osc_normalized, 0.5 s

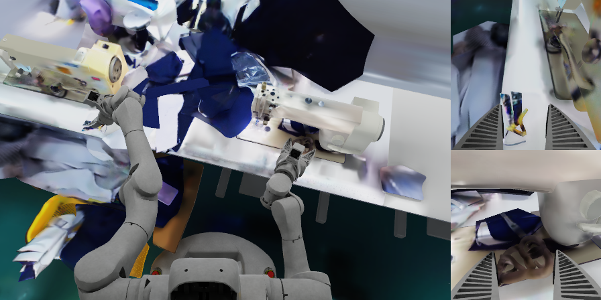R 570 -337 51, 74 -42 -52, -48 -88 2, 89. L 700 473 47, 25 60 -76, 96 -27 10, 70. Camera -47 -30 1289, 44 -1 -90, 0 -100 1

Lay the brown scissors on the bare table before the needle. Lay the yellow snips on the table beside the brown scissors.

[0.002, 0.701, -0.006, -0.010, -0.028, 0.009, -0.42, -0.044, 0.022, -0.021, -0.025, -0.086, 0.048, -0.20]
